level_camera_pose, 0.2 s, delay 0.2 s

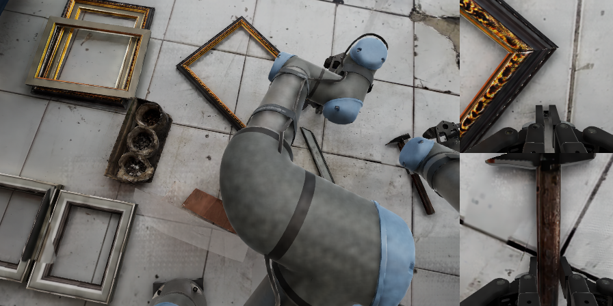R 617 815 172, 0 100 0, 97 0 25, 23. L 332 817 371, 0 100 1, 99 0 -14, 8. Camera 830, 4 97 26, 100 -4 0
R654704293500600500597500525023 L583704343500600501599500486008

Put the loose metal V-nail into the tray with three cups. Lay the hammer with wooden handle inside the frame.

R653695293500600500597500525000 L583695343500600501599500486000
